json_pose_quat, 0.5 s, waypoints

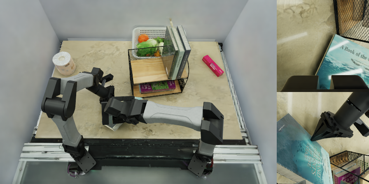R 198 58 155, 55 29 -78, 81 3 58, 68. L 235 141 44, -12 -66 -74, -8 -73 67, 0. Camera -158 14 939, 49 0 -87, 1 -100 1
{"right": {"position": [0.198, 0.058, 0.155], "rotation": [0.117, 0.623, 0.709, 0.309], "gripper": 0.068}, "left": {"position": [0.235, 0.141, 0.044], "rotation": [0.360, 0.930, -0.060, -0.043], "gripper": 0.000}}

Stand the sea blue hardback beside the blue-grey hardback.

{"right": {"position": [0.238, 0.105, 0.153], "rotation": [0.094, 0.631, 0.709, 0.301]}, "left": {"position": [0.257, 0.166, 0.035], "rotation": [0.347, 0.933, -0.065, -0.065]}}
